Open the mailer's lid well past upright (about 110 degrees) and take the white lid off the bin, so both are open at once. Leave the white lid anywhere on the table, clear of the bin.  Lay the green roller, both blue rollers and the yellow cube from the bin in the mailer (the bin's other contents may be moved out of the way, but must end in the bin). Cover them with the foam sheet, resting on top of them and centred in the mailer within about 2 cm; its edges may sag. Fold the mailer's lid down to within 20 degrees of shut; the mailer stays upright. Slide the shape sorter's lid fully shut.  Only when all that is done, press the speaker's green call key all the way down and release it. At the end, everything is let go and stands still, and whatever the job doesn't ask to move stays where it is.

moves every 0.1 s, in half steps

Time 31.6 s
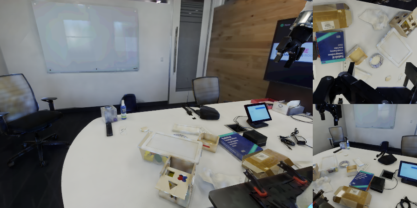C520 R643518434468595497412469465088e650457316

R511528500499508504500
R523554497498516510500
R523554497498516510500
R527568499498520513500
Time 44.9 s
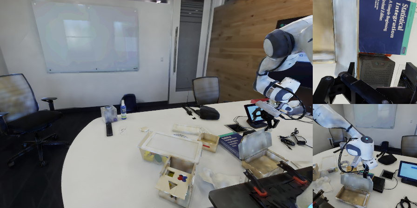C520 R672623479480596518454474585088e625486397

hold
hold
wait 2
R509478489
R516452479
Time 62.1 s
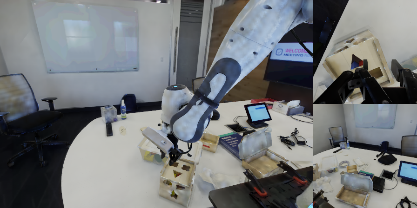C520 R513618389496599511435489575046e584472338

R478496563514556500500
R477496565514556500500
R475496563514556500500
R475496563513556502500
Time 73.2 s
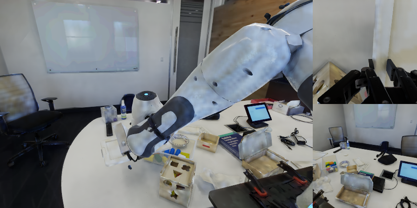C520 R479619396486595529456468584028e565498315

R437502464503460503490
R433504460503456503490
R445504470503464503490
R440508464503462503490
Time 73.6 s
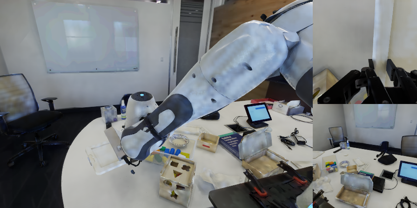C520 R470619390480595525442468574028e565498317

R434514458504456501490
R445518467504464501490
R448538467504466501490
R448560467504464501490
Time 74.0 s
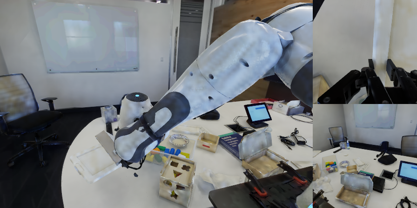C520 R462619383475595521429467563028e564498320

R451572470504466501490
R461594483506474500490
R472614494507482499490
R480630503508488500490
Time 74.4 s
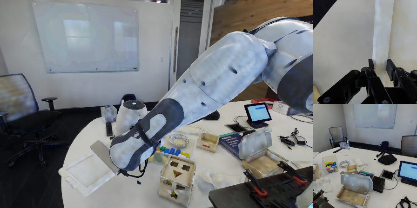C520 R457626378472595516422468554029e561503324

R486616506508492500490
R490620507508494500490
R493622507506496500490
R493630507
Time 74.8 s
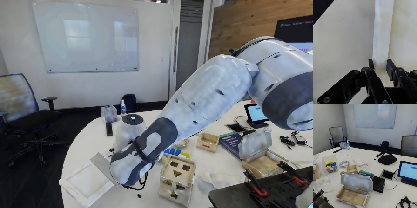C520 R456639378472595517421467551029e558511325

R497612508
R498612510
R499606507
R499598504
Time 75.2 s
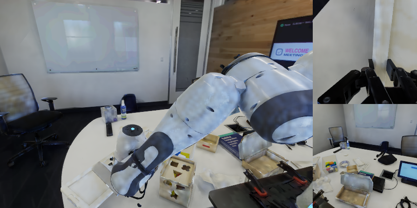C520 R455649379472595517420467551029e556519328

R500594503
R503588503
R504582504
R506570503
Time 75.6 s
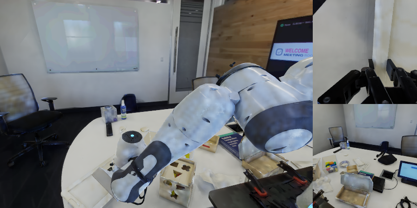C520 R455655379472594517420467550029e555525329

R507566504
R508564503
R510566502
R511568500
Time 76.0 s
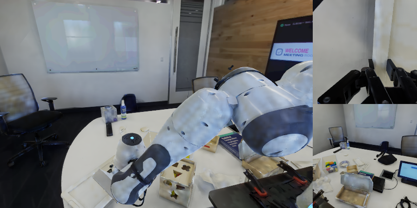C520 R454657379472594517420467550029e554527329

R513570502
R513566502
R513560502
R513554502
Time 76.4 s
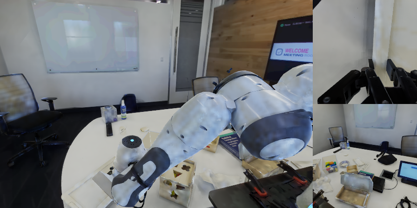C520 R454659379472594517420467550029e554530329

R511550500
R514550500
R514546500
R513538502
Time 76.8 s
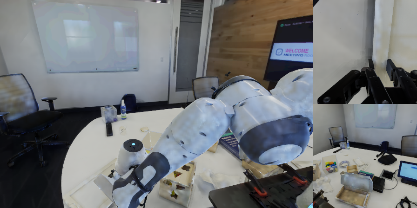C520 R455663379471594517421466551029e554532329

R508522500
R501506499
R503502497
R506502497
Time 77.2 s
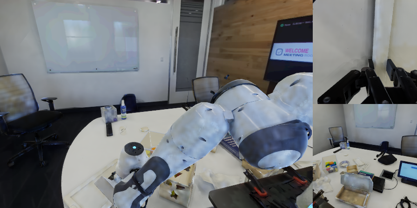C520 R455665379470594518421465551029e554535329

R507502499
R507502499
R507502499
R507502499
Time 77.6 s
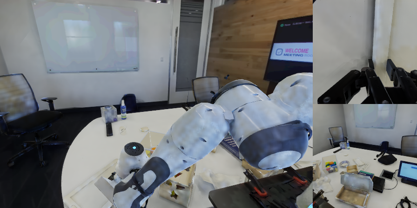C520 R455665379470594519421465550029e554535329

R507502499
R507502499
R507502499
R507502499
R507502499
R506502500
R506502500499500499518
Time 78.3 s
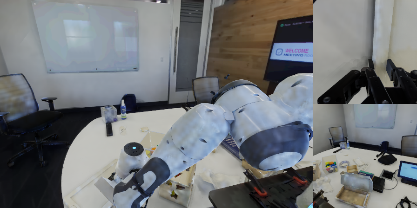C520 R455665379471594519421465550029e554535329

R506502500499500499518
R506502500499500499518
R506502497499500499512
R506504497
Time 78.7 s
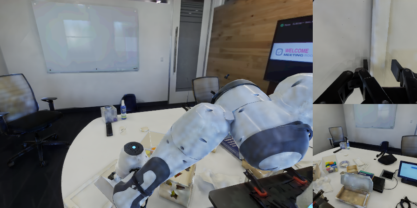C520 R455665380471594519421465550046e554534329

R507504496
R507504496
R507504496
R507504496
R507504496
R507504496
R507504496
R507470496
R506438497
R504392496
R501348496
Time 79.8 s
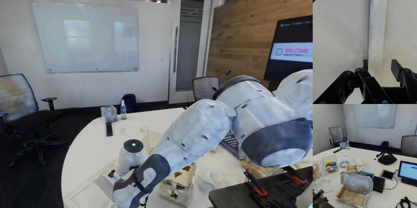C520 R455660380471594520420465550046e554530327

R504320496
R510356493
R518358493
R538366516497496494500
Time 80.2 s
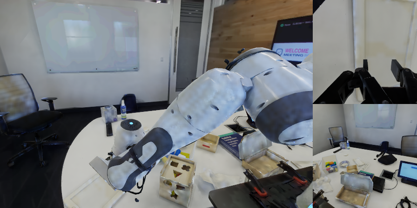C520 R454640380471594519421466551046e557515325

R552362539499494493500
R564388557497492491500
R571414567494492491500
R573440569493490490500
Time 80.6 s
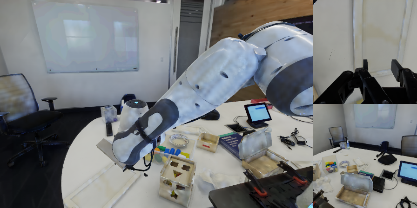C520 R462627388475595517419470550046e561503327

R553460551494490494500
R549470553496490496500
R548474554496490496500
R550478560494488494500
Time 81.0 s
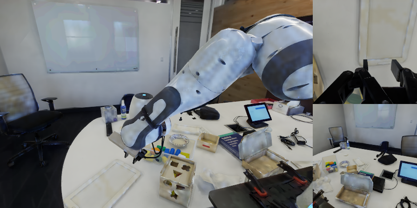C520 R471626398479597515416475548046e562499332

R538476547494490497500
R536472551494490497500
R539472554494488497500
R545472563493488496500
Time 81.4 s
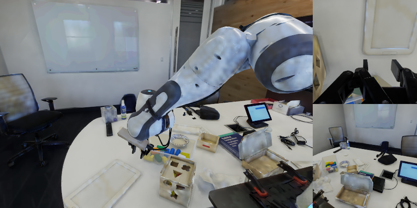C520 R478626407483598512413479546046e563497337

R535472550494490497500
R536472554494490497500
R538474556494488497500
R543474564494488497500
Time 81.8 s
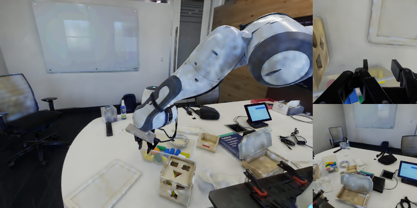C520 R485626415486599510411484544046e564496342

R532474553496490499500
R535474558496490499500
R535474561496488499500
R540474570496488496500
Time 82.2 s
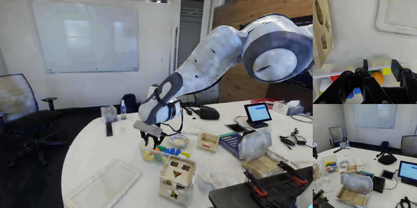C520 R494626424490599507409488541046e566496348

R529474558496490499500
R529474564496490499500
R529474570497490497500
R535474578497488497500
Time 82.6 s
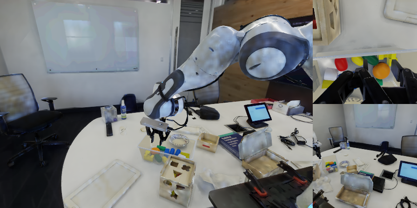C520 R502626433494600504408493538046e567496354

R525474568499490499500
R528476574500490497500
R528480574499490496500
R528482574500490494500
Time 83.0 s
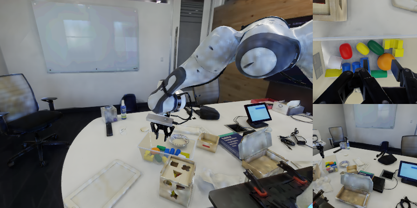C520 R508625440496600501406496535046e569496359

R525484574501490496500
R513486562503492497500
R509490555503492497500
R507490552503494497500
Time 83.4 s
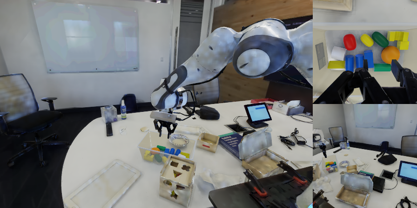C520 R513625446498600499406499533046e570496363

R507490550503494497500
R505490548506494497500
R505488548506494497500
R502488545504494499500
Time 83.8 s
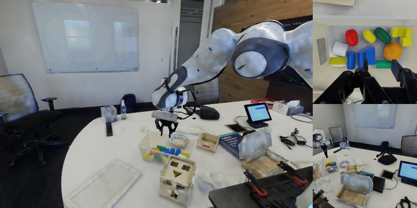C520 R515625449499600498405500532046e570497364

R502488545504494499500
R504488547504494499500
R501488541504494499500
R497488537504496499500
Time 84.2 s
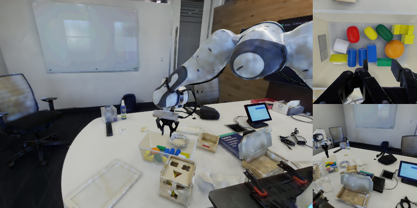C520 R516625451500600498405501531046e571498366

R494488534504496499500
R493488530506496500500
R494488531506496500500
R494488531506496500500
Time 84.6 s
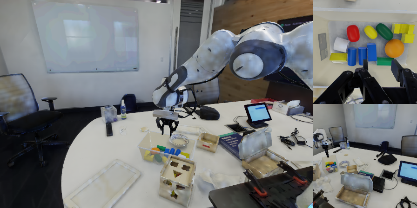C520 R516625452500600498405501531046e571498366

R493488527
R494494517
R496498507
R496502499
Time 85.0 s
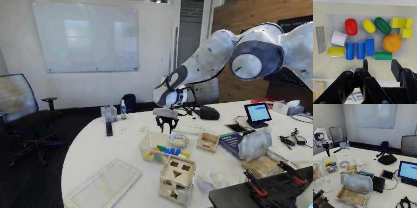C520 R516623455500600500404500529046e571499367

R496504496
R497502494
hold
hold
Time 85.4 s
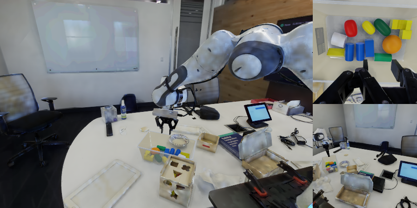C520 R515624455500600500404500529046e571499368

hold
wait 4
R486516520511496497537
R471532539520492495537
R461556555527490493536
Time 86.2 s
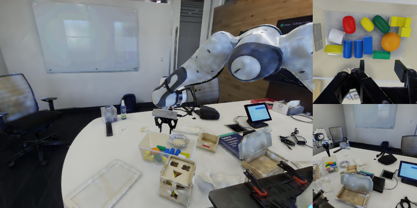C520 R514625457501600504404500527061e570501368

R458576560528490492527
R458588563528488492518
R467570549524492493510
R476574541517494495500
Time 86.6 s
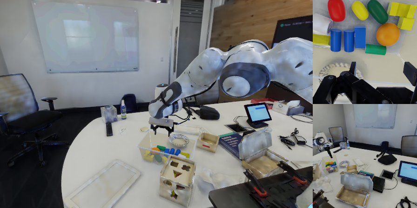C520 R510636464503599514402500522084e566512369

R484572535511498497500
R490568535509498497500
R493564535507500499500
R491548528506500500500
